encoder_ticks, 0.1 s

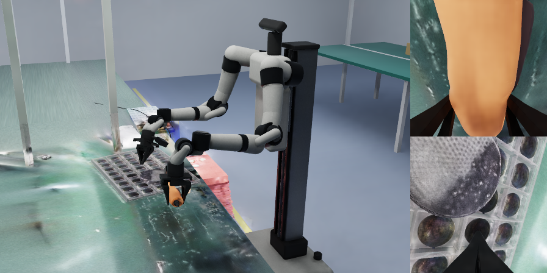R joints -9 13 -12 -96 -61 -18 -69, 560 -50 68, 35 43 -83, 76 39 52, 0. L joints -14 24 8 -92 -72 -12 -96, 536 365 87, 8 17 -98, -99 10 -7, 48. Camera 916 1698 826, -32 -88 -34, -94 34 0
1950,2193,1909,952,1358,1845,1261,0,1887,2323,2135,999,1234,1913,951,48

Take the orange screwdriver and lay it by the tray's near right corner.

1972,2210,1943,892,1432,1880,1183,15,1904,2389,2057,897,1287,2036,916,6
